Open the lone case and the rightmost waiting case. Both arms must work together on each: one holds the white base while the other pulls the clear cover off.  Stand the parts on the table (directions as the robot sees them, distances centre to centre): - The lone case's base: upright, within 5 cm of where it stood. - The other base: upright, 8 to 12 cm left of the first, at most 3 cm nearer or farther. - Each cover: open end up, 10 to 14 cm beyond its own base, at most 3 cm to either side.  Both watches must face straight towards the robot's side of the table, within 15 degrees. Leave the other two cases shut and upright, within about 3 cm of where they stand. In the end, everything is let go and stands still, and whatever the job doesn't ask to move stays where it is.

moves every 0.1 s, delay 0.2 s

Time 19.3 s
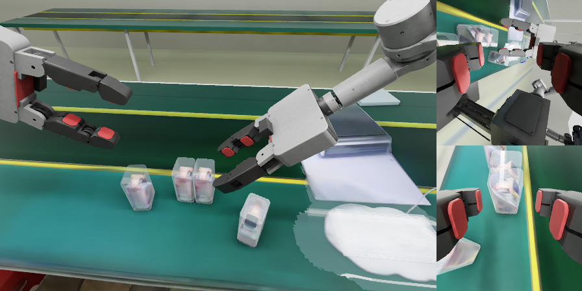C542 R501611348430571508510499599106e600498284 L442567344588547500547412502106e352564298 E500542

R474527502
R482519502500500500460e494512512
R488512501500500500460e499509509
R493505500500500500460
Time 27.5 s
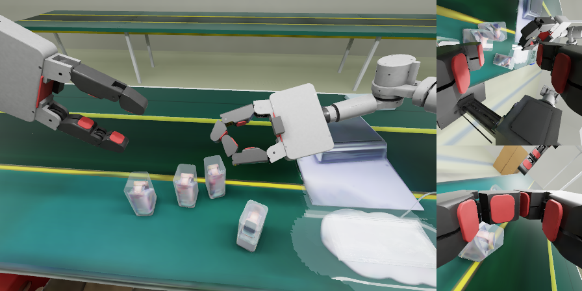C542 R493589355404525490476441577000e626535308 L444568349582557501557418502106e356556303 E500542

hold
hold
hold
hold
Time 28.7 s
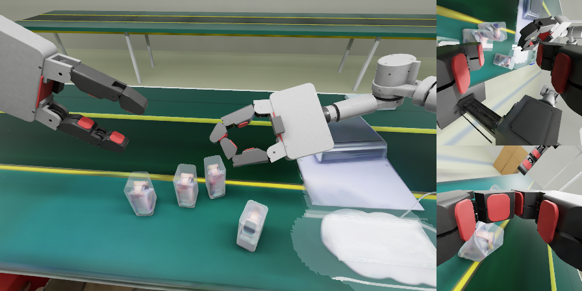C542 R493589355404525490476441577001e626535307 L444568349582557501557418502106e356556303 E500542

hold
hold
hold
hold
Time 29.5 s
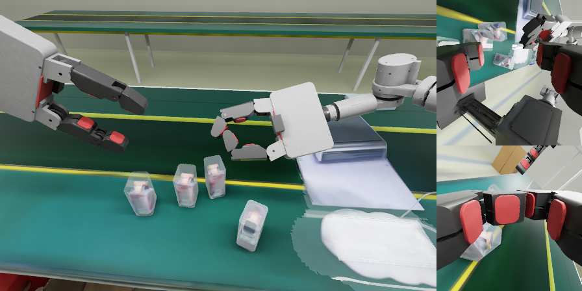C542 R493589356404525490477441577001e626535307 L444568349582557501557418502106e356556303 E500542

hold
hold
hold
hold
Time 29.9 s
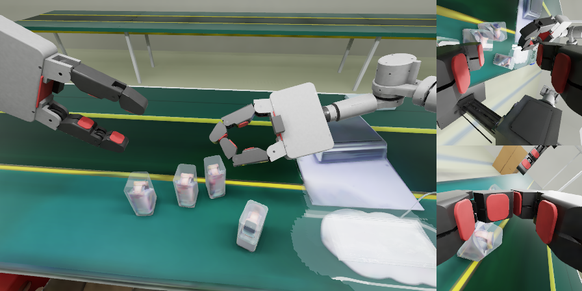C542 R493589355404525490477441577002e626535307 L444568349582557501557418502106e356556303 E500542

hold
hold
hold
hold
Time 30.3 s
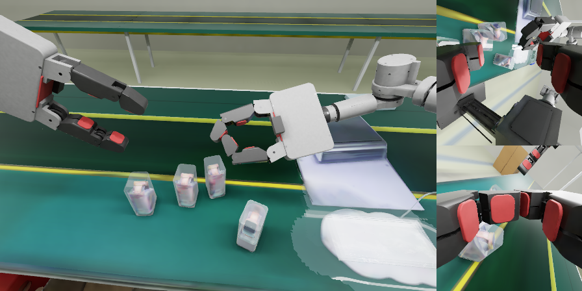C542 R493589355404525490477441577000e626535307 L444568349582557501557418502106e356556303 E500542

hold
hold
hold
hold
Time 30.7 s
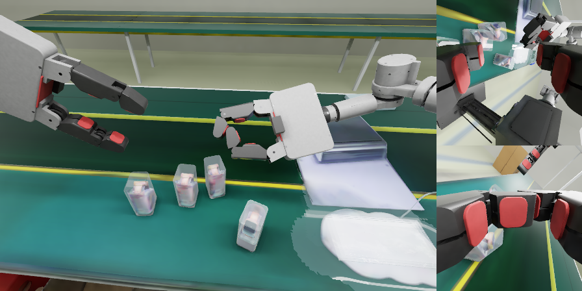C542 R493589355404525490477441577000e626535307 L444568349582557501557418502106e356556303 E500542

hold
hold
hold
hold
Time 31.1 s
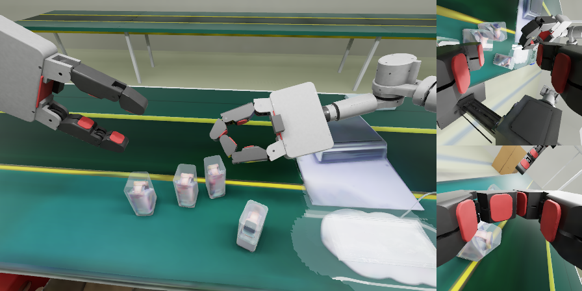C542 R493589355404525490477441577001e626535307 L444568349582557501557418502106e356556303 E500542

hold
hold
hold
hold
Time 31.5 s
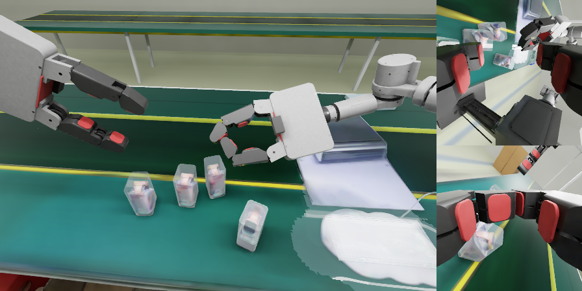C542 R493589355404525490476441577001e626535307 L444568349582557501557418502106e356556303 E500542

hold
hold
hold
hold
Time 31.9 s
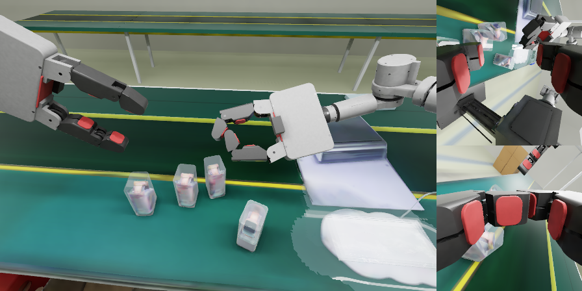C542 R493589355404525490477441577000e626535307 L444568349582557501557418502106e356556303 E500542

hold
hold
hold
hold
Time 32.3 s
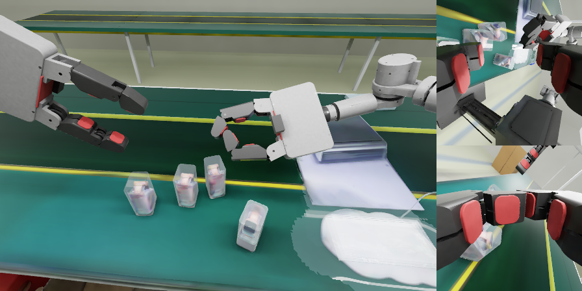C542 R493589356404525490477441577001e626535307 L444568349582557501557418502106e356556303 E500542

hold
hold
hold
hold
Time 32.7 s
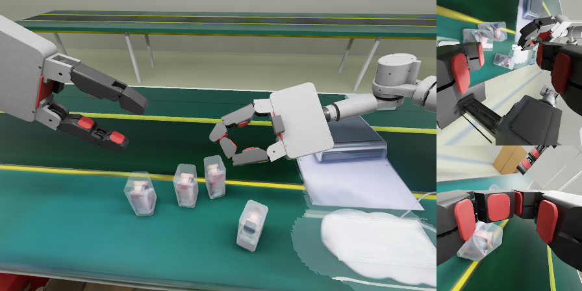C542 R493589355404525490477441577001e626535307 L444568349582557501557418502106e356556303 E500542

hold
hold
hold
hold
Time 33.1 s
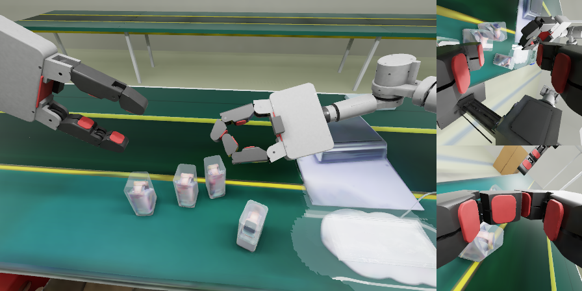C542 R493589355404525490477441577000e626535308 L444568349582557501557418502106e356556303 E500542

hold
hold
hold
hold
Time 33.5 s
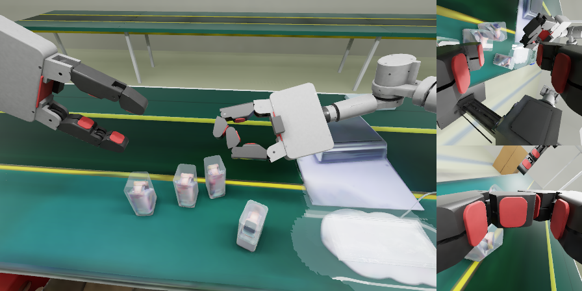C542 R493589355404525490477441577001e626535307 L444568349582557501557418502106e356556303 E500542

hold
hold
hold
hold
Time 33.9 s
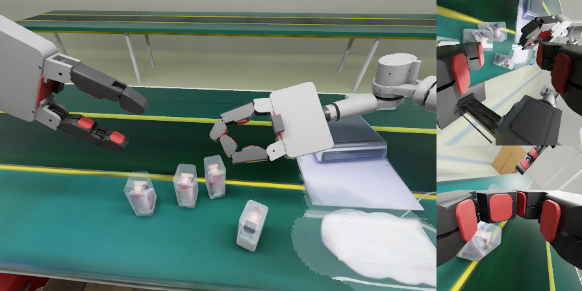C542 R493588356404525491477441577001e626535307 L444568349582557501557418502106e356556303 E500542

hold
hold
hold
hold
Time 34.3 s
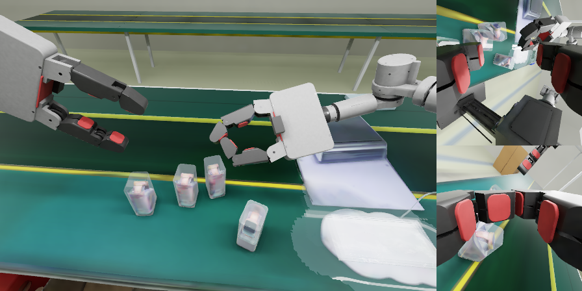C542 R493589355404525490476441577001e626535307 L444568349582557501557418502106e356556303 E500542

hold
hold
hold
hold
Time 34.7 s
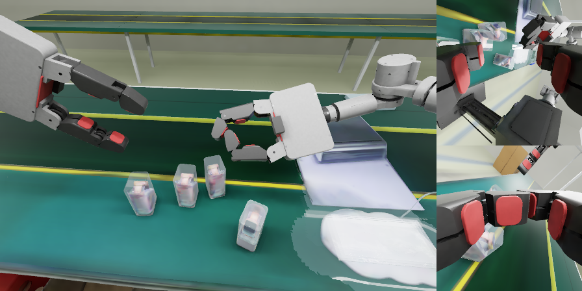C542 R493589355404525490477441577000e626535307 L444568349582557501557418502106e356556303 E500542

hold
hold
hold
hold
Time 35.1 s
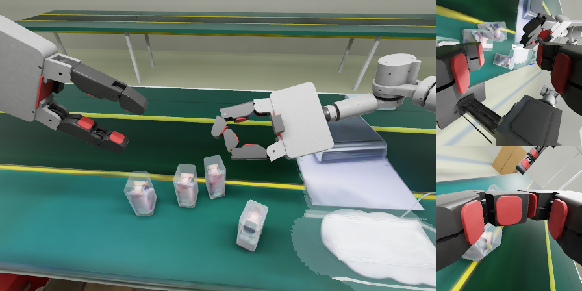C542 R493589356404525491477441577000e626535307 L444568349582557501557418502106e356556303 E500542

hold
hold
hold
hold
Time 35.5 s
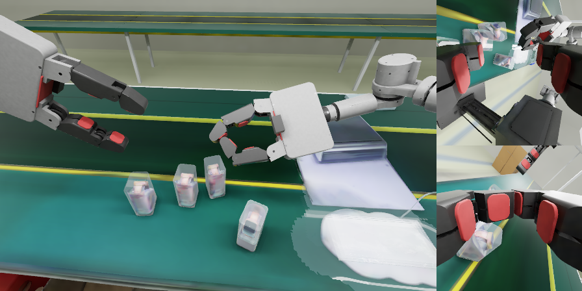C542 R493589355404525490477441577001e626535307 L444568349582557501557418502106e356556303 E500542

hold
hold
hold
hold
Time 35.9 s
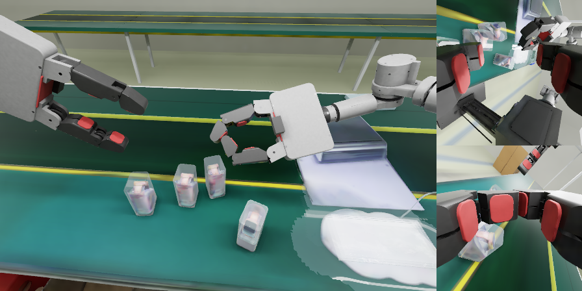C542 R493589355404525490476441577001e626535307 L444568349582557501557418502106e356556303 E500542

hold
hold
hold
hold
